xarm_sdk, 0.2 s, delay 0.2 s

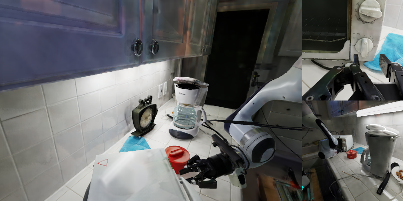R 488 126 77, 79 58 -20, 60 -80 5, 35. Camera 435 564 523, 38 -86 -34, -91 -41 3
arm.set_servo_cartesian([487.6, 126.2, 77.0, 166.0, -77.9, 50.7])
arm.set_gripper_position(355)

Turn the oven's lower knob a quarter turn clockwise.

arm.set_servo_cartesian([500.1, 135.5, 74.1, 162.1, -77.4, 54.6])
arm.set_gripper_position(301)
